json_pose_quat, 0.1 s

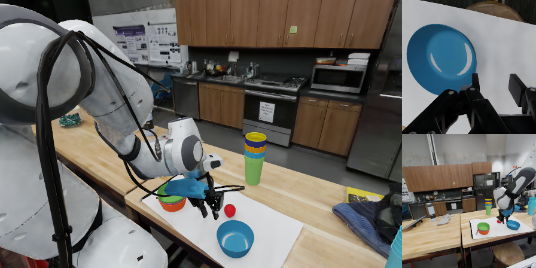R 325 -32 91, -1 -27 -96, -1 96 -27, 42. Camera -135 -297 647, 77 48 -43, 51 -86 -4
{"arm": {"position": [0.325, -0.032, 0.091], "rotation": [0.004, 0.004, -0.991, 0.136], "gripper": 0.042}}

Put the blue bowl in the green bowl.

{"arm": {"position": [0.321, -0.050, 0.095], "rotation": [0.001, 0.009, -0.991, 0.132]}}
